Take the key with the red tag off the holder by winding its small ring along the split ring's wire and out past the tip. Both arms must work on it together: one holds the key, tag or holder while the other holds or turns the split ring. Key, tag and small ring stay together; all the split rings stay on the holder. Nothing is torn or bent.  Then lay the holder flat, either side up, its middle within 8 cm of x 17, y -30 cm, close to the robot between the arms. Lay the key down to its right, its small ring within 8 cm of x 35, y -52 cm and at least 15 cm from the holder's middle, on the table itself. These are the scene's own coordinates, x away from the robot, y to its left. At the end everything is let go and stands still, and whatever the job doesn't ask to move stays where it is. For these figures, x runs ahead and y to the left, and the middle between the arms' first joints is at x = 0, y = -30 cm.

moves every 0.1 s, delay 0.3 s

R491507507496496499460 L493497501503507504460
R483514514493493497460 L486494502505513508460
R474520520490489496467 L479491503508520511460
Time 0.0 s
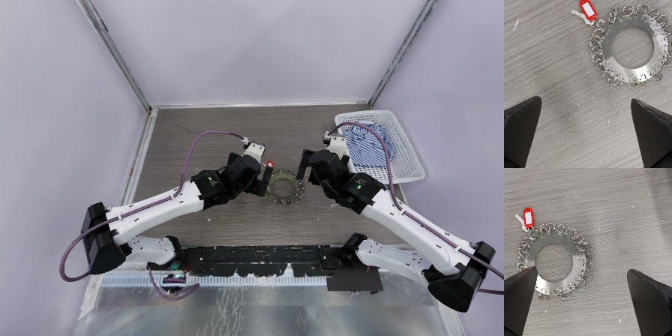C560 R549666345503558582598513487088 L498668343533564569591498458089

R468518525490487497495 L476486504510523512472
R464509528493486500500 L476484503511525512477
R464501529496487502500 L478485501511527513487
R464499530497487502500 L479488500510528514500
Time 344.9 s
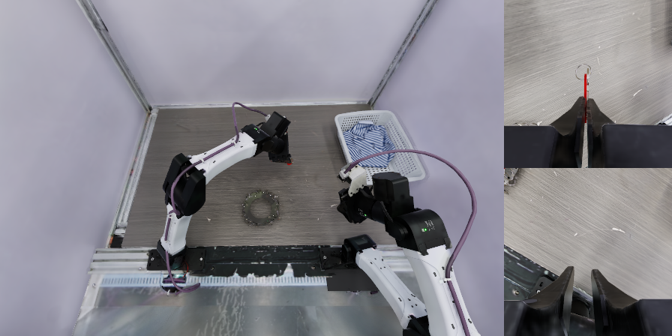C560 R566666312468574559587499549019 L532684369549580534587453486004

R499502497 L529522505504500497497
R499502498 L525518506504500496497
R499502498 L522514507504500496497
L521517506504500497497
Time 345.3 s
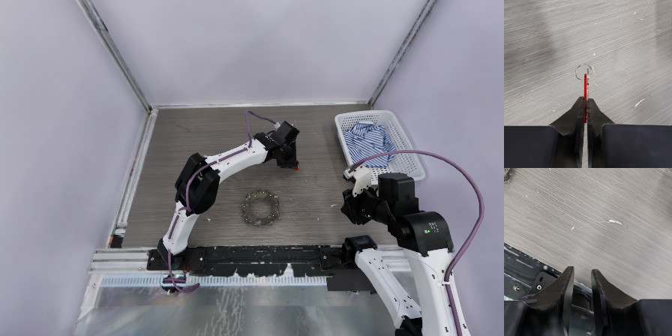C560 R568666310470576558588499547019 L540694367550581533587453485004

L518520503
L516520501
L514517501
R501502500 L513516502
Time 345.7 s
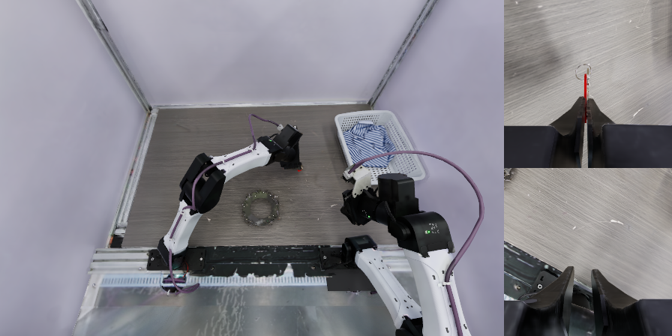C560 R567666310469576558588500548019 L544697369552578535586451484004

L512517502
R501502500 L511520501
R501502500 L511521500
R501502500 L510519500
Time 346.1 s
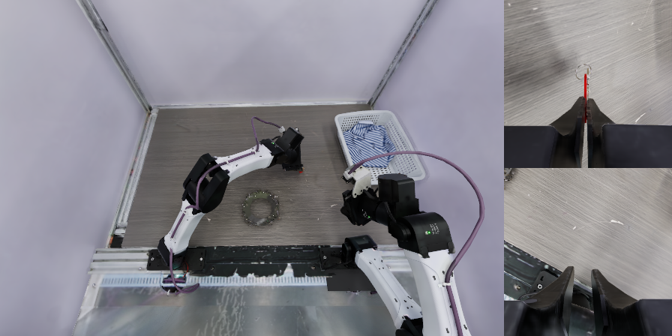C560 R567666310469575558587499548019 L546699369552578535585451484004

L508517499
L507514499
L507512498
L507513498
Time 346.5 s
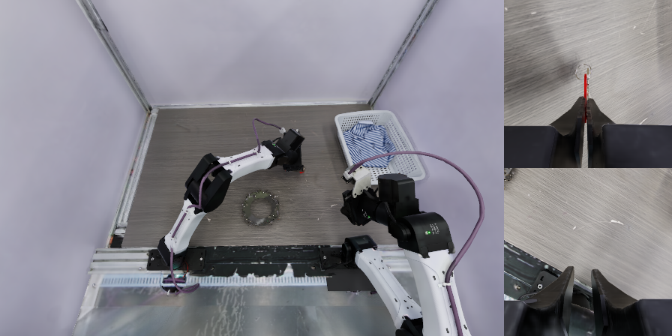C560 R567666310469575558587499548019 L547701369552578536585450484004

L506513498
L506512498
L503509499
L502503500
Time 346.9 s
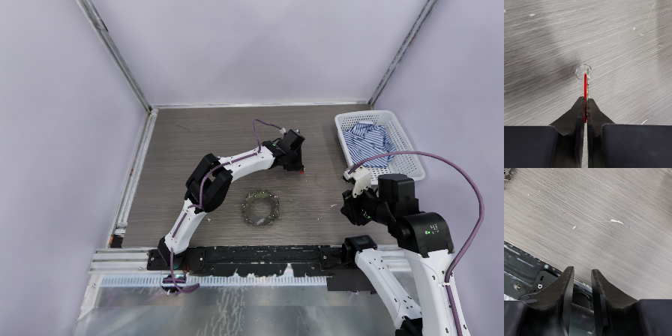C560 R567666310469576557588500548019 L547702370552577536585450483004

L500498502
L500497502
L500497501
L500497501
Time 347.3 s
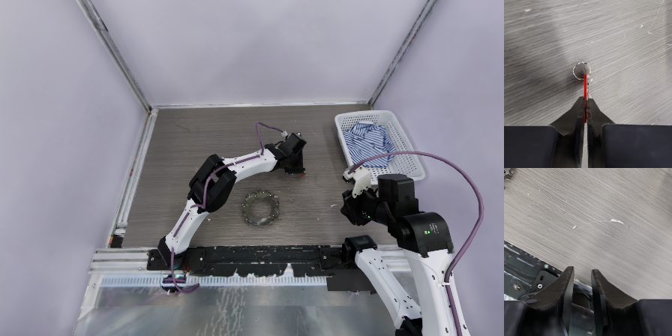C560 R567667310469576557588500548019 L548706369552578535585451483004

L500498501
L500498501
L500498501
L500498501
L500498500
L500498501500500499521
L500498500500500499521
L500498500500500499519
L500498500
hold
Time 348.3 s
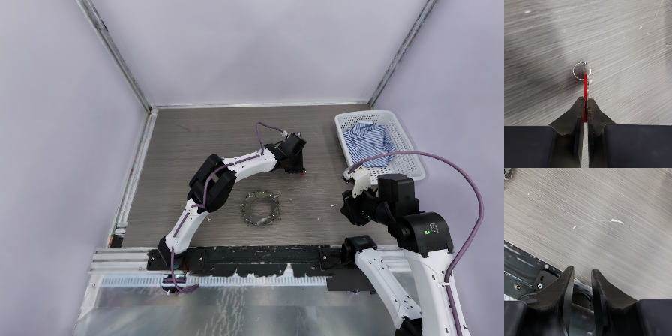C560 R567667310469576557588500548019 L549706369552578536585451483004

hold
hold
L489487495
L479475490
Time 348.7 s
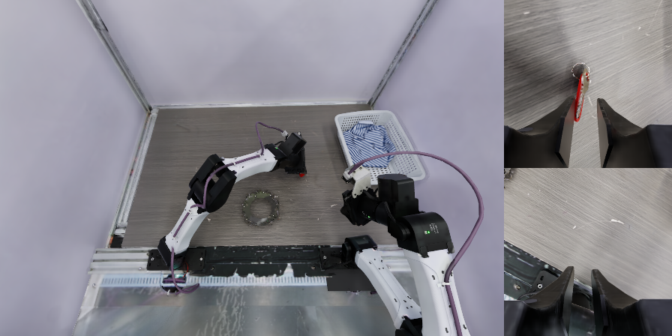C560 R567667310469576557588500548019 L549705369552577536585450483023

L466460486
L462441487
L455432489502501498500
L448435490
L448452490
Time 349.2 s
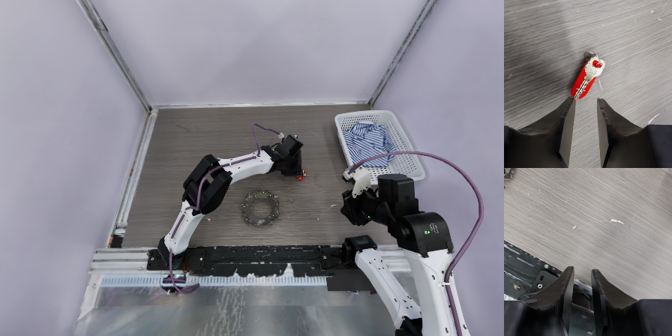C560 R567667310469576557588500548019 L543703365551579535586452484023

L452468488498503504500
L458478487497504504500
L460482486497504505500
L470488488497504504500
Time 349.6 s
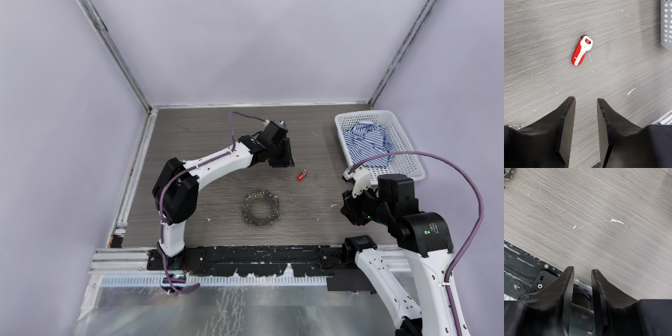C560 R567667310469576557588500548019 L532682364554574539584447484023

L480492490498504504500
L489498491498504503500
L493503492498504503500
L494503493498504503500
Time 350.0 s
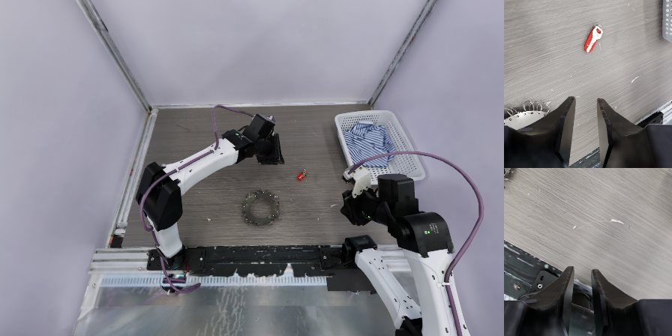C560 R567667310469576557588500548019 L521674363553575539584448485023

L494502494499503503500
L495502495499503502500
L496500497
L498499499
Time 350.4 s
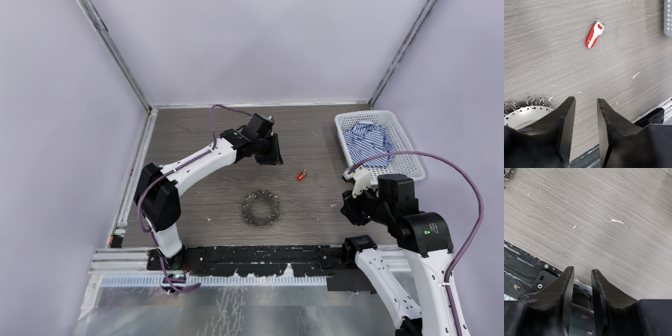C560 R567667310469576557588500548019 L521674362553576537584449484023

L498498500
L499498500
L500498501
hold
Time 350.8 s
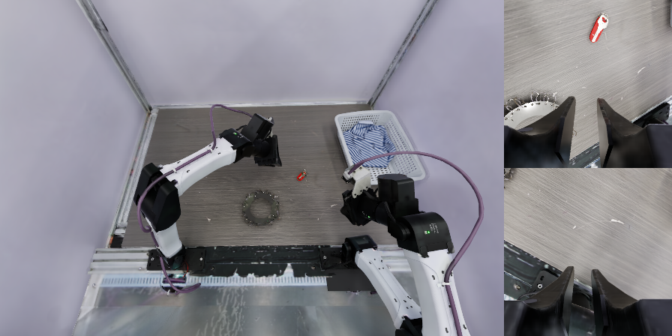C560 R567667310469576557588500548019 L519675361552578535585450482023

hold
hold
hold
hold
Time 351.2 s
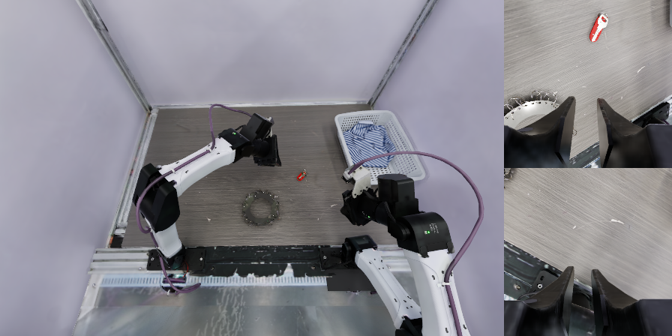C560 R567667310469576557588500548019 L519675361553577535585450482023

hold
hold
hold
hold
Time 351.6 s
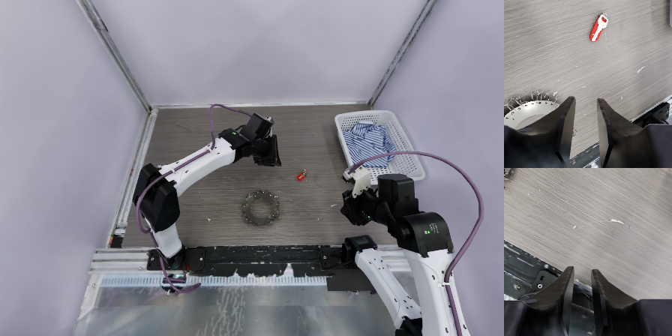C560 R567667310469576557588500548019 L519675361553577535585450482023

hold
hold
hold
hold
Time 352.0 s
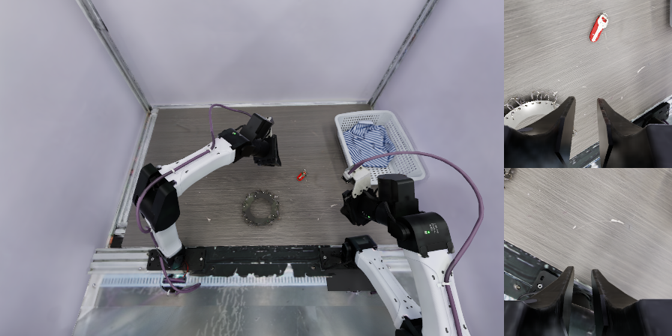C560 R567667310469576557588500548019 L519675361553577535585450482023

done
